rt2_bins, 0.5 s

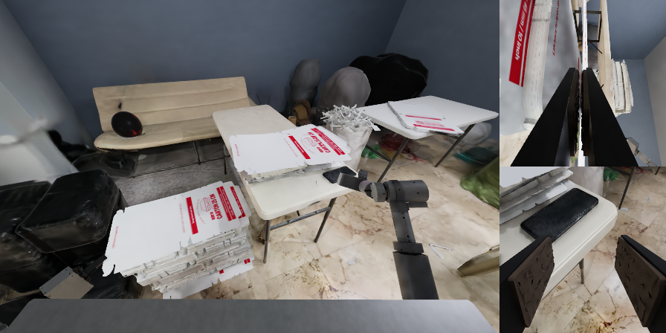R 591 -441 112, 72 -37 -59, -46 -89 0, 44. L 395 644 -169, 87 -48 -5, 3 -6 100, 1. Base. Camera 80 0 616, 77 0 -63, 0 -100 0

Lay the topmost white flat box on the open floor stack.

0 128 128 127 128 129 128 112 124 124 126 128 129 127 255 128 128 128
